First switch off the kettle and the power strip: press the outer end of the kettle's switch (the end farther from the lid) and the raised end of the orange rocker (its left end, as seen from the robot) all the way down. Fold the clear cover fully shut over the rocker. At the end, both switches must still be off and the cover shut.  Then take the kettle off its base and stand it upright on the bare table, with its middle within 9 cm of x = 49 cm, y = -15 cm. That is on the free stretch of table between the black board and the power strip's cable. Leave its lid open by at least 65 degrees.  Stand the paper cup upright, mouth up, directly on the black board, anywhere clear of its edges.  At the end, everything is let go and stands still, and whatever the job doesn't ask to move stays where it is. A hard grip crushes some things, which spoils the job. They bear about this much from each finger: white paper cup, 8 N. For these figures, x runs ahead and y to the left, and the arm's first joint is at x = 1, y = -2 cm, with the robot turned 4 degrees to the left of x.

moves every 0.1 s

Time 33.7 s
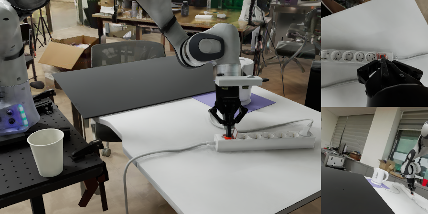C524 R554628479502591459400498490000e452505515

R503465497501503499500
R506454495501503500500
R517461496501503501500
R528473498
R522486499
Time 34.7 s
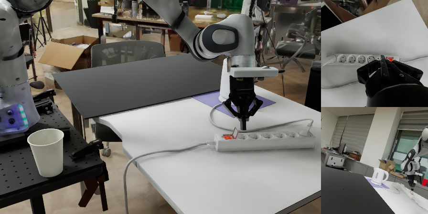C524 R564621477502591458400499492000e454509511

R477509503
R471503503502502500500
R465500503502502500500
R462498504502503500500
R462497503501503500500
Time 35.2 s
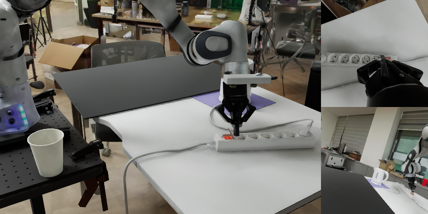C524 R558626477502591460400498491000e453507512

R468495503501503500500
R475498502500503500500
R482501501500503499500
R487503501500503499500
R489501500499503499500
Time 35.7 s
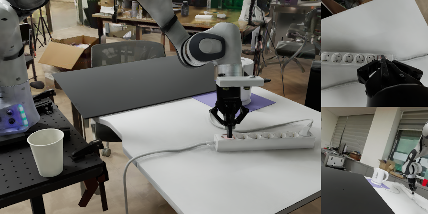C524 R554628477502592460400498491000e452504513

R491502501499503499500
R492504501499503499500
R493507501499503499500
R494510501499503499500
R494510501499503499500
R494510501
R494510501
R494510501
R494510501
R494510501
R494510501
R494510501
R496490501501504498500
R498471501502505497500
R500456506504507495500
R502443512506510494500
R500446519510515492500
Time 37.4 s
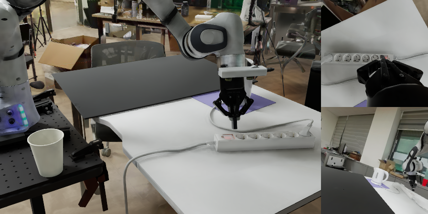C524 R558618478506593463400504494000e450500512

R496455525513519490500
R494466532514522489500
R493475537515523489500
R494479542515523488500
R496480543515523487500
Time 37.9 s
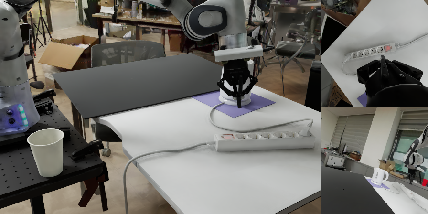C524 R562606489514596475404519519000e445493512

R496479543515523487500
R496478542516523487500
R496477541516523487500
R495477540516523487500
R495478539516523487500
